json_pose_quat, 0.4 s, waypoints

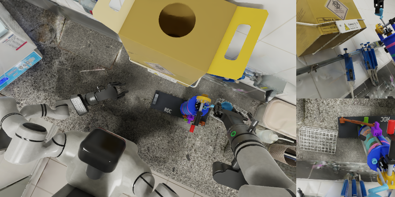R 337 -295 412, 50 1 -87, -9 100 -4, 38. L 292 73 168, 64 -75 14, -64 -63 -44, 32. Camera 216 -84 933, 10 4 -99, 41 -91 0
{"right": {"position": [0.337, -0.295, 0.412], "rotation": [0.258, -0.048, 0.965, -0.006], "gripper": 0.038}, "left": {"position": [0.292, 0.073, 0.168], "rotation": [0.152, 0.515, -0.404, 0.741], "gripper": 0.032}}

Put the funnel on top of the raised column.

{"right": {"position": [0.337, -0.296, 0.402], "rotation": [0.258, -0.046, 0.965, -0.007], "gripper": 0.000}, "left": {"rotation": [0.152, 0.514, -0.404, 0.741], "gripper": 0.033}}
